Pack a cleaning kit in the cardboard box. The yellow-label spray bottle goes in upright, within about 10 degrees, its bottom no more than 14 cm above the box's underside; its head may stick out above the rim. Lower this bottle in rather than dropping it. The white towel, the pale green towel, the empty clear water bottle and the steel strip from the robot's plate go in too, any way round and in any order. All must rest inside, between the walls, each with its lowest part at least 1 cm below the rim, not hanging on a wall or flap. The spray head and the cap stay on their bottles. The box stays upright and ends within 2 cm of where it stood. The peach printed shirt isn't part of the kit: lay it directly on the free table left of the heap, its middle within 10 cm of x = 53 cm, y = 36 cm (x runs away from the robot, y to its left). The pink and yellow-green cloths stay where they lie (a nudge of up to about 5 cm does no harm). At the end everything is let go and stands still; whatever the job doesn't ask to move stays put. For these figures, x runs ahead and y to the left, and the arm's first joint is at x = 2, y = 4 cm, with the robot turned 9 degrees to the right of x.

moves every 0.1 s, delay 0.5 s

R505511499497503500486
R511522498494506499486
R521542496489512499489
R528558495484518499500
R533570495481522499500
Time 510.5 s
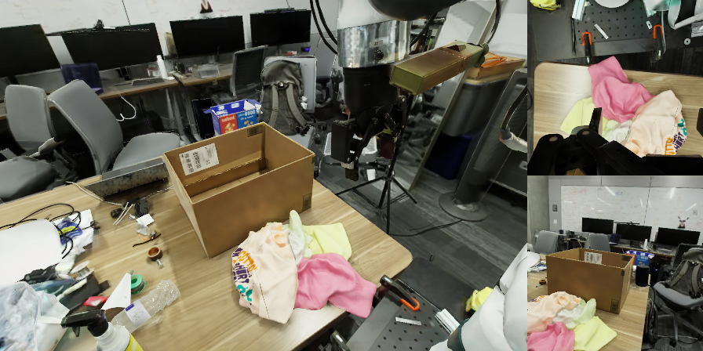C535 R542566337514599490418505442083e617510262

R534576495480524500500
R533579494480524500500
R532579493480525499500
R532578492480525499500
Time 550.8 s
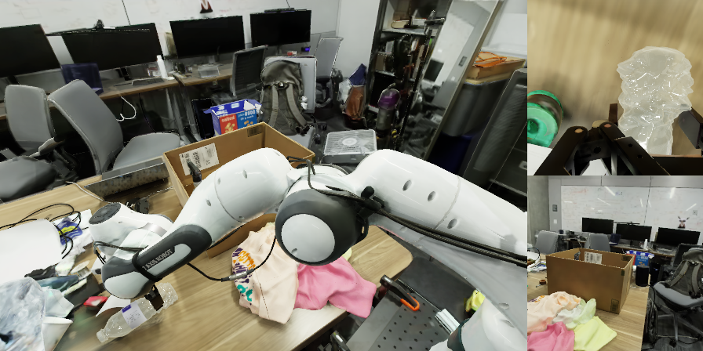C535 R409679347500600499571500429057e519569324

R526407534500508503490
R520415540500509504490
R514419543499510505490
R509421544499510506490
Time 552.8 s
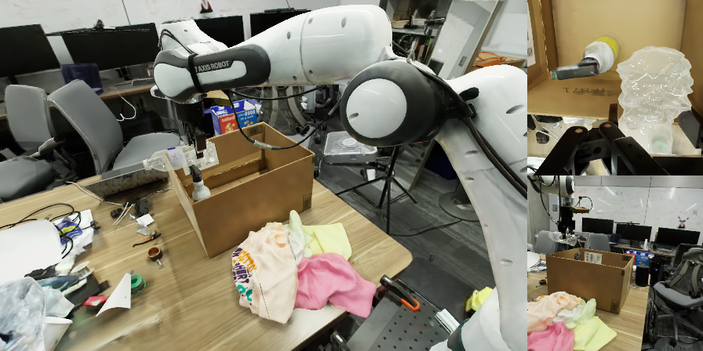C535 R446598421490599510550513415057e547535341

R500576495491498496490
R495576493493498497490
R494573495494499498490
R494571497496499499490
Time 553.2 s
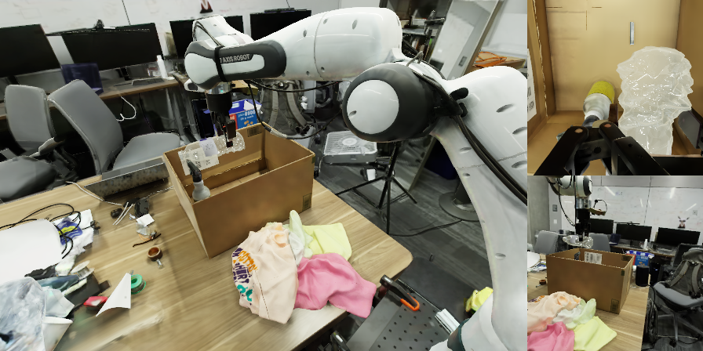C535 R466604437499600505551505414057e550540347

R495569500
R496567501499500500490
R497566501
R498565501
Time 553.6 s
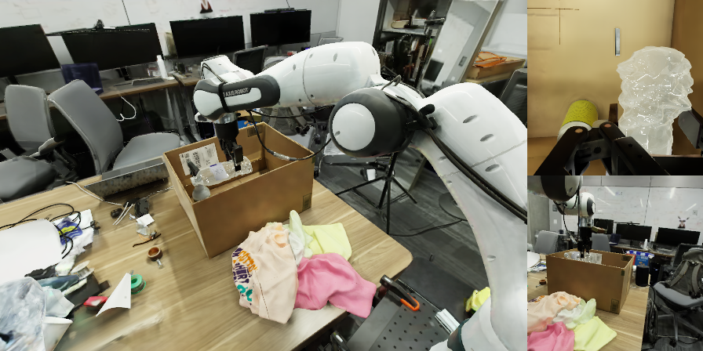C535 R467631434505600496552494415057e548550352

R498559502
R498554502
R498539504
R497526505
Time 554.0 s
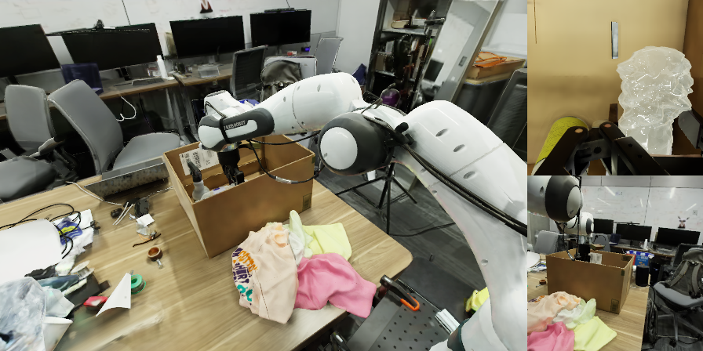C535 R466651433506600494552491415057e545559354

R497512506
R497503507
R497501506
R499503505
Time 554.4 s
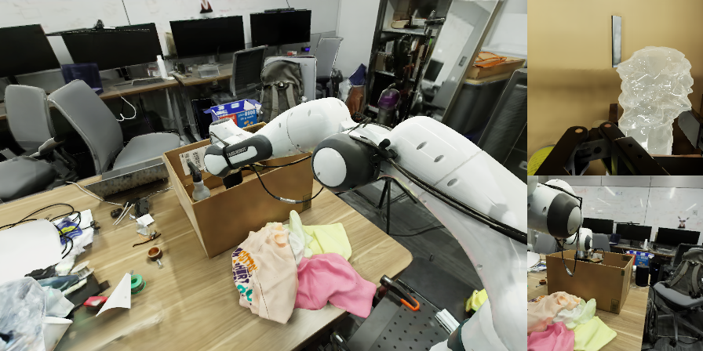C535 R467672431506600493552491415056e543569355

R499503504500500501520
R500503504500500500520
R500503503500500500520
R501502503500500500514
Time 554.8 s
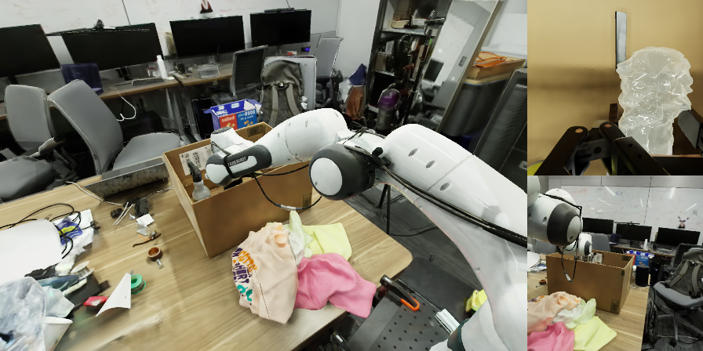C535 R466678432506600493552491415056e543573356

R500498504500500500506
R500494504
R500493504
R501495501
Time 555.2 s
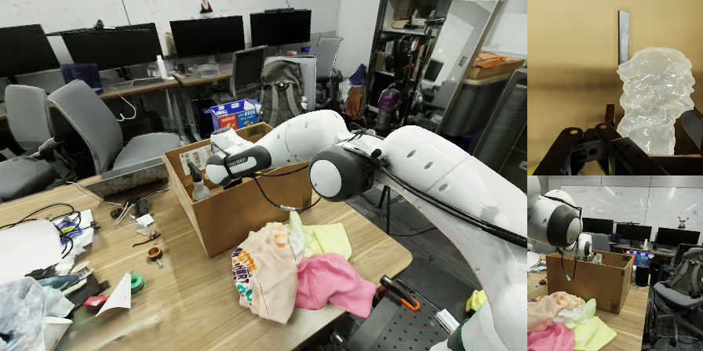C535 R466679432506600493552491415070e542575356

R502497499
R503499498
R503500497
R502500498
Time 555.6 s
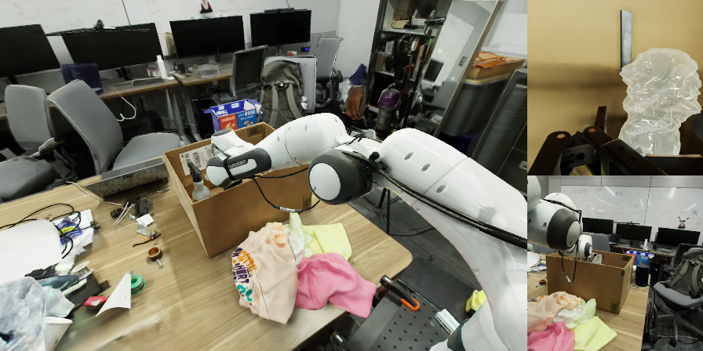C535 R465680433505600494552492415076e542576356

hold
hold
hold
hold
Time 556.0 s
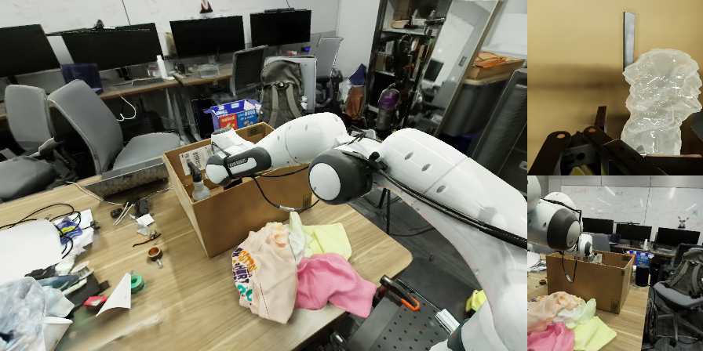C535 R466679433505600494552492415076e542576356

R500486500
R500473500501500501500
R500448499
R502426498501500501500
R504411494501500501500
R506403491
R508403488499500502500
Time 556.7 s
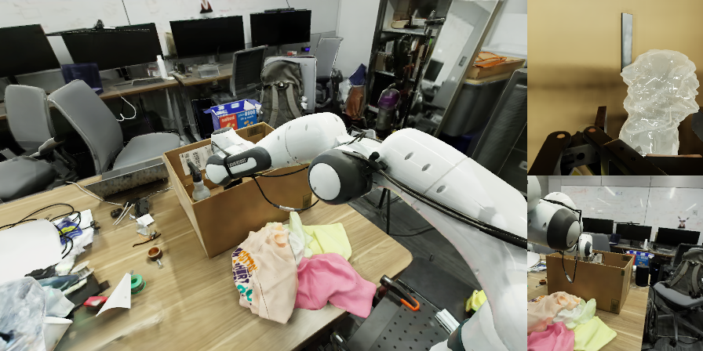C535 R466678433506600494552492415076e542575355

R508406486
R508410485498501503500
R506412485498501503500
R507424478498511503500
